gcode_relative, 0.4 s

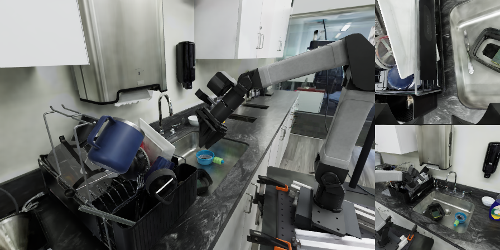R 358 96 345, 55 37 -75, -6 -88 -47, 42. Camera 97 573 620, 53 -77 -35, -82 -57 -1

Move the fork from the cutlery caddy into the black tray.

G91 G1 X-2.8 Y74.0 Z38.7 A9.3 B7.9 C-4.4 S30.3
